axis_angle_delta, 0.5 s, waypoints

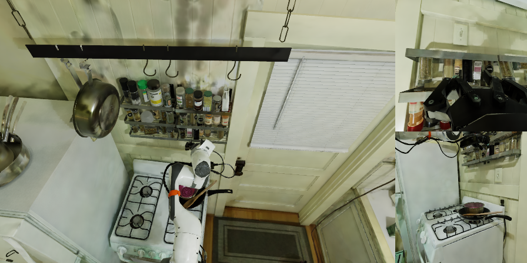R 737 105 554, 84 27 -47, -31 95 0, 56. Camera -64 -77 1537, 66 14 -74, 22 -98 0

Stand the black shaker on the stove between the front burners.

position: 4.3 0.8 -1.2; rotation: 0.27 0.28 0.92 0.4; gripper: 5.6
